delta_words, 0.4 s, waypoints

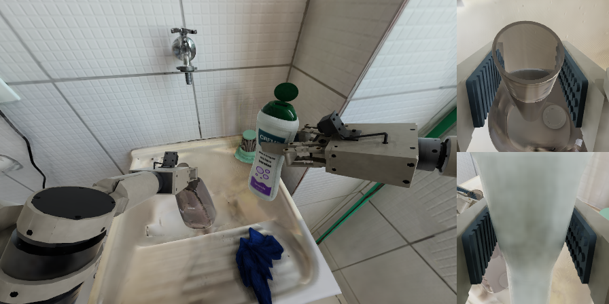R 91 203 235, -70 41 59, 65 0 76, 34. L -125 349 278, 2 71 70, 100 0 -3, 32. Base. Camera 445, 0 70 71, 100 0 0

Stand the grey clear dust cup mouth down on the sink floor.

R right 0 tipaway 0 close 34 L left 3 near 2 ccw 1 close 32 B500500500
